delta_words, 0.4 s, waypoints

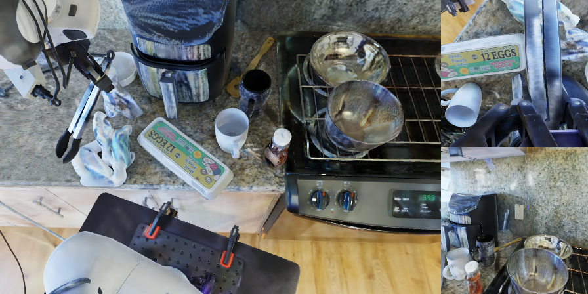R -248 523 419, 15 98 13, -66 0 75, 32. Camera 798, 0 89 45, 100 0 0

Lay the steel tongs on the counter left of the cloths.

R left 151 down 100 away 29 tipnear 14 cw 2 tipleft 16 close 32
